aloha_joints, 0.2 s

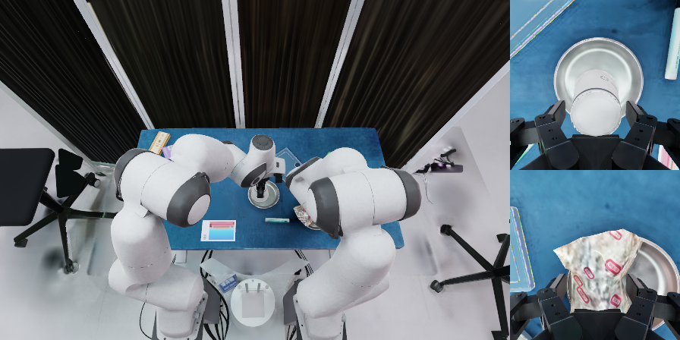R joints 20 8 -12 -162 62 174 -40, 355 -260 33, 12 8 -99, -84 -52 -14, 69. L joints -14 16 -19 -137 10 151 4, 417 -30 78, 0 0 -100, -100 0 0, 70. Camera -119 -9 1199, 48 0 -88, 2 -100 1
[-0.250, 0.275, -0.325, -2.387, 0.182, 2.636, 0.067, 0.82, 0.349, 0.146, -0.205, -2.823, 1.081, 3.038, -0.691, 0.81]

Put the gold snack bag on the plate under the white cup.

[-0.248, 0.271, -0.328, -2.390, 0.181, 2.635, 0.076, 0.69, 0.356, 0.140, -0.216, -2.832, 1.052, 3.035, -0.665, 0.72]
